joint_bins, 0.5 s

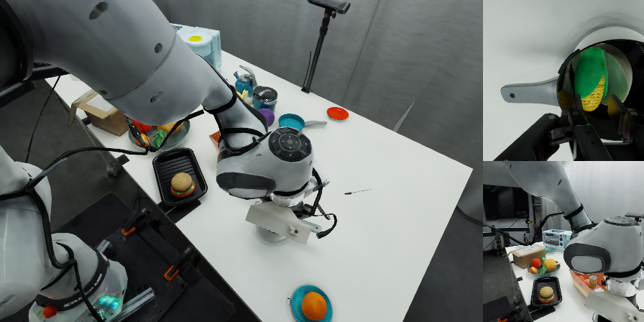R joints -27 10 -5 -142 25 161 -68, 439 -277 89, 22 0 -98, -23 97 -5, 33. Camera 99 -391 698, 51 41 -75, 62 -78 0

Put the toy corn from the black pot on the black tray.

129 129 132 123 130 134 130 145
